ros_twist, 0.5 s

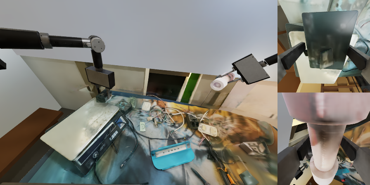R 689 -576 234, 33 50 -80, -65 -49 -57, 47. L 577 222 190, -8 8 -99, -38 -92 -4, 67. Base. Head 0 42. Camera 142 -1 582, 76 1 -65, 1 -100 0

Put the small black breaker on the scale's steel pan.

right_twist: {linear: {x: 0.000, y: 0.000, z: 0.000}, angular: {x: 0.00, y: 0.00, z: 0.00}}
right_gripper: {position: 0.003}
left_twist: {linear: {x: -0.137, y: 0.204, z: -0.047}, angular: {x: -0.04, y: -0.08, z: -0.18}}
left_gripper: {position: 0.026}
cmd_vel: {linear: {x: 0.000, y: 0.000}, angular: {z: 0.000}}
head: {pan: 0.00, tilt: 0.00}
